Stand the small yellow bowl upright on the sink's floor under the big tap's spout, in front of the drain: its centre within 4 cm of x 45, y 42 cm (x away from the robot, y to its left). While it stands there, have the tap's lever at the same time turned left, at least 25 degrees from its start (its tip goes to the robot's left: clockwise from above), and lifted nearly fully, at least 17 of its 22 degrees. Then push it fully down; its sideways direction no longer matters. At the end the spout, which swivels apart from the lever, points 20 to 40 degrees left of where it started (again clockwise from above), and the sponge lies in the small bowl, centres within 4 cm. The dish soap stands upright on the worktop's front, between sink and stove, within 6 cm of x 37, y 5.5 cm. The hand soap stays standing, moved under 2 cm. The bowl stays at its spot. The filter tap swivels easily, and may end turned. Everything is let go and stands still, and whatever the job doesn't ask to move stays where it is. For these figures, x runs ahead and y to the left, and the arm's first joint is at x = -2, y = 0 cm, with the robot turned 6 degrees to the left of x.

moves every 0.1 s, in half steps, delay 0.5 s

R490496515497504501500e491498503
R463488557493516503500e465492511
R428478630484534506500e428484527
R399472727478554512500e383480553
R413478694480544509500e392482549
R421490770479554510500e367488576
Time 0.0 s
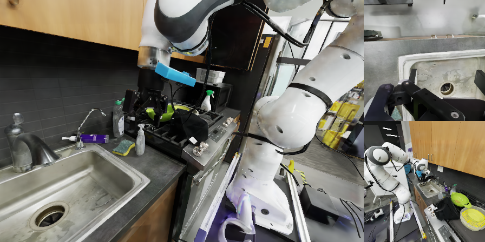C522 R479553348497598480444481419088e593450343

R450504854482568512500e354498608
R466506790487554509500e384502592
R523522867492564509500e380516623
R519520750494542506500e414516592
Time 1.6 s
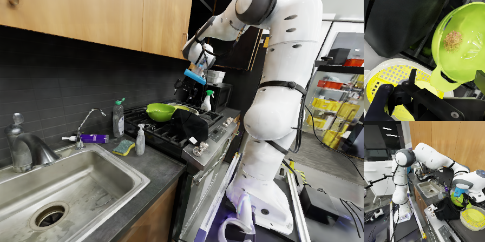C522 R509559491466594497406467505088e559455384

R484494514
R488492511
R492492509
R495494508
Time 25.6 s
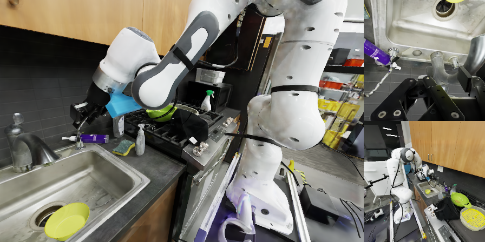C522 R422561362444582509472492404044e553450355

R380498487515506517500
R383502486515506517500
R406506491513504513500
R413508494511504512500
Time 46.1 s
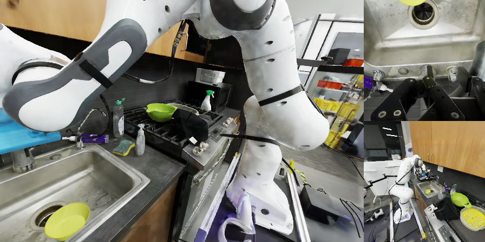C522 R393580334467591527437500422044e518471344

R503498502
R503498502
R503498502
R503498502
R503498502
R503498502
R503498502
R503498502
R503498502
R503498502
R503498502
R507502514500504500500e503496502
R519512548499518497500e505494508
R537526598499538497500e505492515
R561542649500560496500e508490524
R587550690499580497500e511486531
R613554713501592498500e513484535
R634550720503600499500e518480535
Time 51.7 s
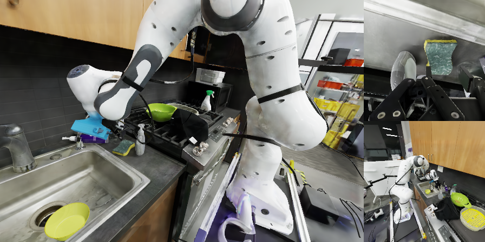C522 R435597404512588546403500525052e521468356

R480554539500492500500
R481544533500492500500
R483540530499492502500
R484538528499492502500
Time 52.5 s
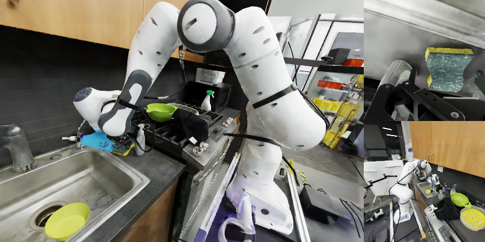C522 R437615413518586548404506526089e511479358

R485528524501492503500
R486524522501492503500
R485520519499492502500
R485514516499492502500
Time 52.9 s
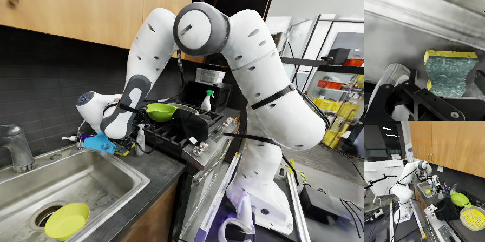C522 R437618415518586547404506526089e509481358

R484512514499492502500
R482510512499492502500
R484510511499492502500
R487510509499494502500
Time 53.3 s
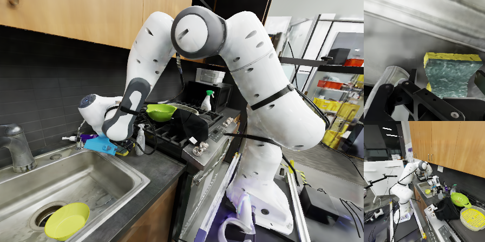C522 R438621416518586547404506526089e508483359

R491510506
R494506501
hold
hold
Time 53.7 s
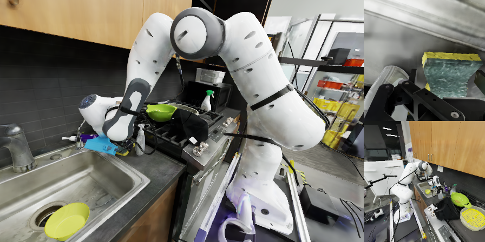C522 R437621417517586548403506525089e508483359

R501498498
R503498499
R503498499
R503498499
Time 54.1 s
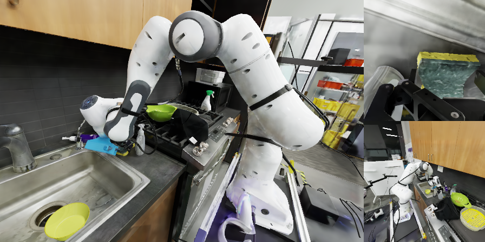C522 R436622418516586548403505522089e507484361

R503498499
R503498499
R503498499
R503498499
R503498499
R503498499
R503498499
R503498499
R503498499
R503498499
R503498499
R503498499501500498460
R503498499501500498460
R503498499501500498460
R503498499501500498460
R506500499501500498460
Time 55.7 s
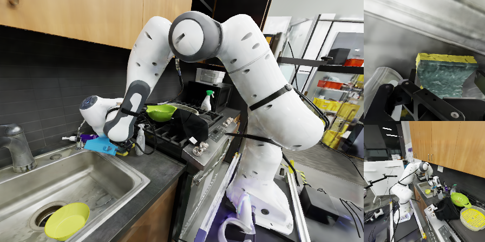C522 R435623418515587548403505522089e507485361

R507502500501500498460
R507504500501500498460
R508504498501500498460
R508504498501500498460
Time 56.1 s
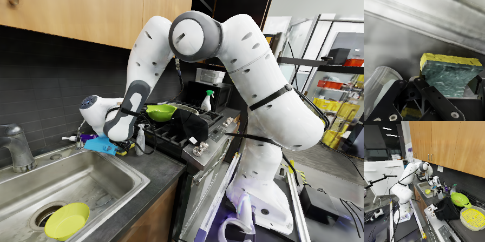C522 R435622418515587548403505522059e507484361

R508504498
R507504500
R506504499
R506504499
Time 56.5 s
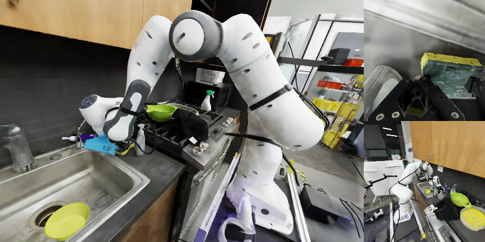C522 R435622418515587548403505522052e508484361

R501464491
R498424482
R490384475
R483354468
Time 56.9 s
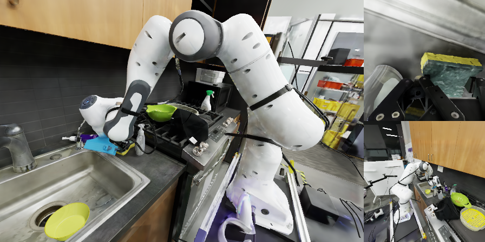C522 R435622418515586548402505521052e508484360

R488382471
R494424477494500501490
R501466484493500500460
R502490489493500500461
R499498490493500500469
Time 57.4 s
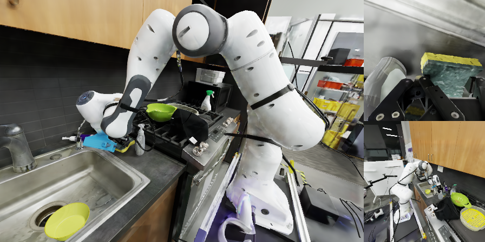C522 R435614417516585550403506523052e510481359

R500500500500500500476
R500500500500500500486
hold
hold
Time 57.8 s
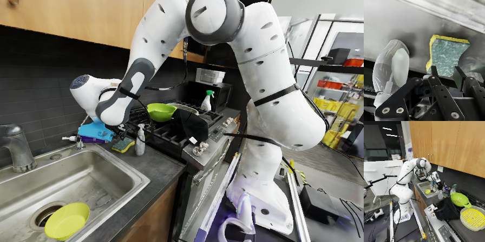C522 R434603415516585551403505523025e515474358

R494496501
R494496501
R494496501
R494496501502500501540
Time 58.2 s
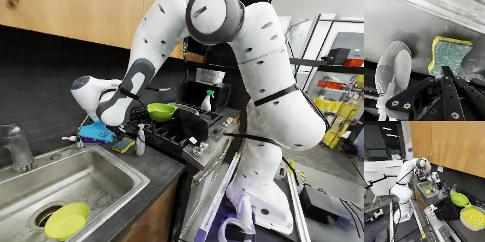C522 R435603415517585550403506523000e515474358

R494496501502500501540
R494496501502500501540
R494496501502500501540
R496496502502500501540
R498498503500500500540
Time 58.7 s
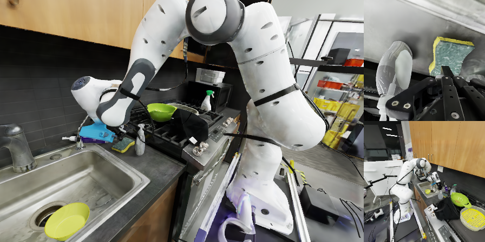C522 R435604415517585550403506523002e515474358

R501500503500500500540
R501500503500500500534
R502500501500500500525
R500500500500500500515
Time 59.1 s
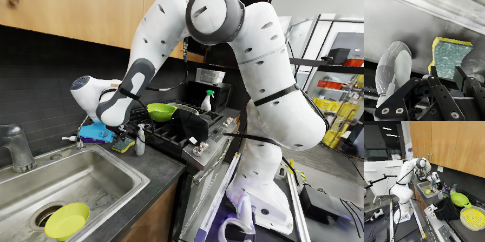C522 R435603414517585550403506522038e515474358

R500500500500500500506
hold
hold
hold
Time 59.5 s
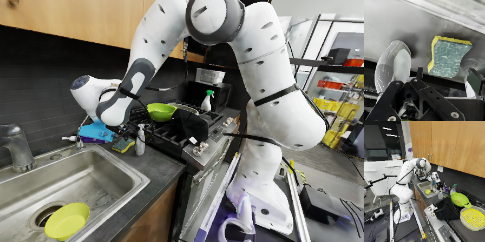C522 R435603415517585550403506523081e515474358

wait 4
R491520521498496506500
R483540541495494511500
R482544543495494511500
R489562550495492508500
R491570547496492507500
R492570542497492505500
R490556530498494503500
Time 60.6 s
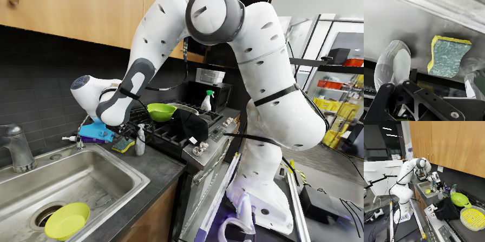C522 R434603415516585550403505522087e515474358

R491548525498494503500
R488542523498494503500
R488540523501494503500
R489538524
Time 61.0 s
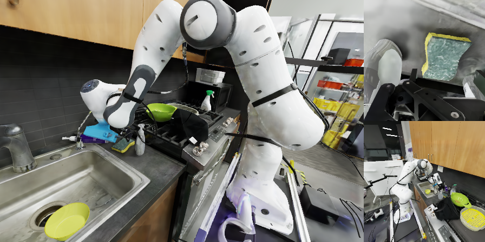C522 R433609422511587549402501521087e513477361

R489538521
R487536520
R487534520
R489534521
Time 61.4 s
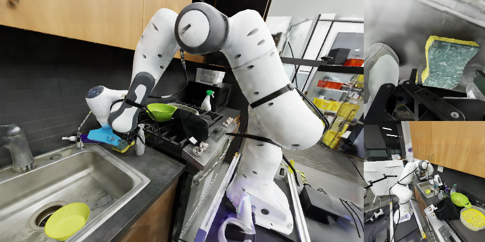C522 R434615424511587548402500521087e511480363

R490530520
R489526517
R487522513
R486518510
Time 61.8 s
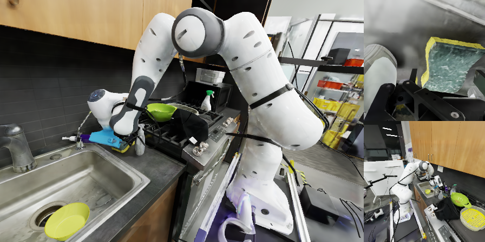C522 R435618426511587548402501520087e509482363

R487516509
R489516510
R492516509
R494512506
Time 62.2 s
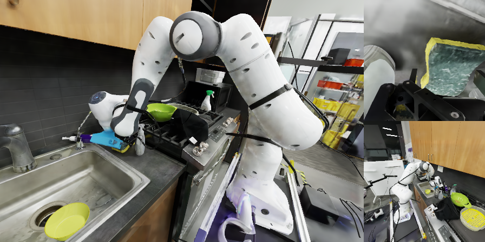C522 R435620427511587549402501520087e508484364

R496508502
R497502498
R498498496
R500498496
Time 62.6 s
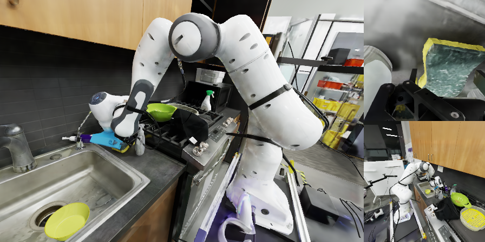C522 R434621428509587549402500519087e508484364

R502498497
R503498499
R503498499
R503498499
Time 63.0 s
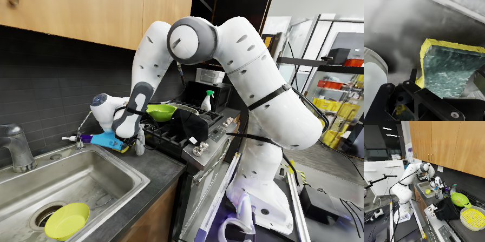C522 R433622429508587549402499518087e507486365

R503496499
R503496499
R503496499
R503496499
R503496499
R503496499
R503496499
R503496499
R503496499
R504498498
R504498498
R504500498
R504500498
R504500498498500499464
R504500498498500499464
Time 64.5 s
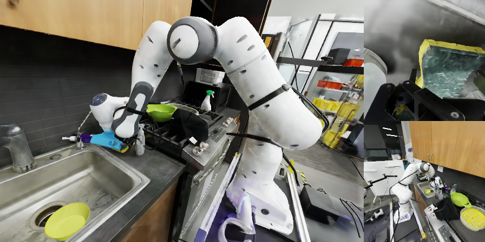C522 R433622429508587549402499518087e507486365

R504500498498500499467
R503500499498500499477
R503500499500500500488
hold
hold
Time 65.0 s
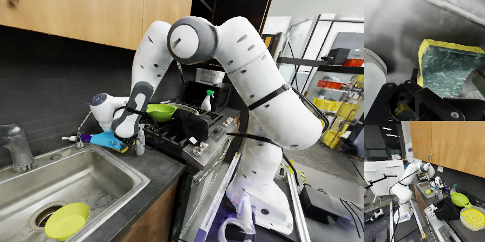C522 R433622429508587548402499518073e507485365

hold
hold
hold
hold
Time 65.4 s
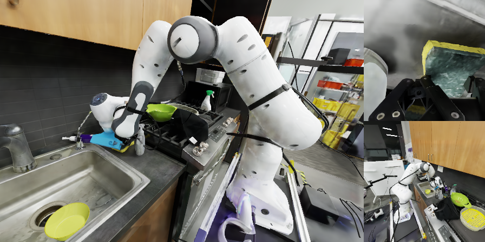C522 R433622429508587548402499519050e508485365

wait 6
R498500499500500500490
R498500499500500500490
R500500500500500500493
R500502500500500500493
R500500500500500500493
hold
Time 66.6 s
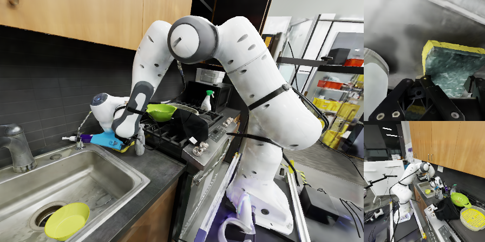C522 R433622429509587548402499519049e508485365

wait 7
R498486496
R495470492
R493440474
R494416461
R497394441
R499382428
R506414442
R512450460496502495490
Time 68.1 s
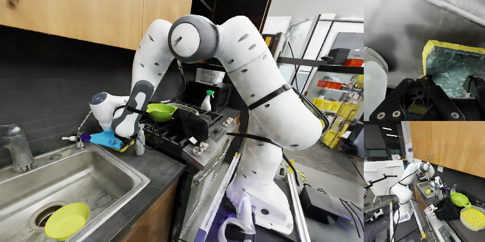C522 R432619428507587549402498518048e509483364

R516482482496502495490
R516502494496502495490
R514506497496502495490
R508504498
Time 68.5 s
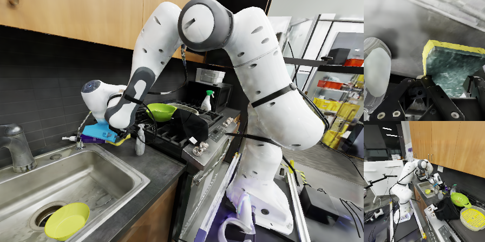C522 R429606421506586550402497518048e513477361

R504500498
hold
hold
R496496502
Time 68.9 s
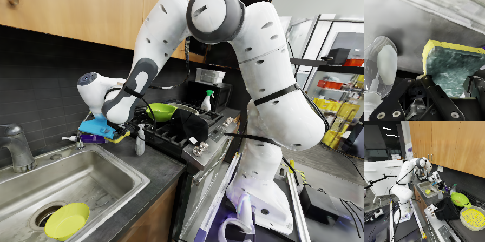C522 R430602418507587550402498518048e516473359

R496496502
R496496502
R497498501
hold
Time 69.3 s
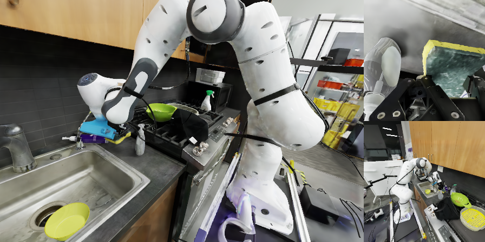C522 R431602418509587548402499519048e516473360

hold
hold
hold
R504502472496494500490
